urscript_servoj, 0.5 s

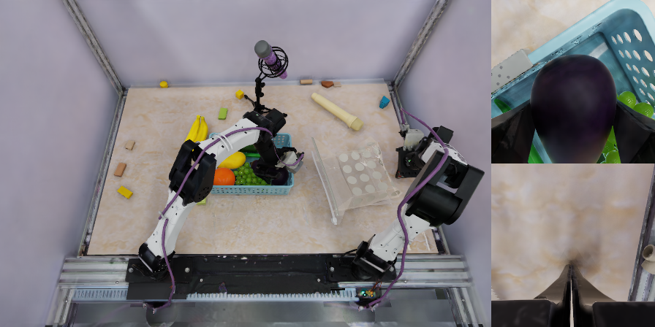R joints -35 104 63 -28 -14 -32, 317 -493 17, 41 1 -91, 1 -100 -1, 0. L joints -42 135 116 -65 34 78, 311 -61 44, -32 -47 -82, -84 54 2, 73. Camera -159 13 964, 48 3 -87, 0 -100 -3
servoj([-0.6040, 1.8129, 1.0994, -0.4942, -0.2443, -0.5645]) # right
rq_move(255) # right
servoj([-0.7365, 2.3537, 2.0231, -1.1342, 0.5920, 1.3683]) # left
rq_move(42) # left

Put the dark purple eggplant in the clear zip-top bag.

servoj([-0.7361, 2.3520, 2.4048, -1.5186, 0.5882, 1.3691]) # left
rq_move(163) # left
